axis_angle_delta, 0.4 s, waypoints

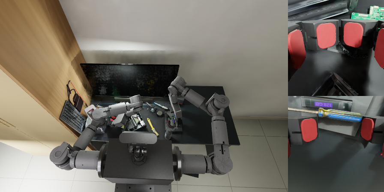R 458 -289 47, 5 -22 -97, 97 24 0, 53. L 431 306 25, 18 62 -76, 95 -32 -3, 1. Camera -176 -44 1320, 56 4 -83, 4 -100 -2

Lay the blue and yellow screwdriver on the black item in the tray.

right position: 0.1 -1.0 0.0; rotation: -0.03 -0.88 0.47 0.7; gripper: 4.2
left position: 0.1 0.3 0.0; rotation: -0.54 0.30 -0.79 0.4; gripper: 0.0
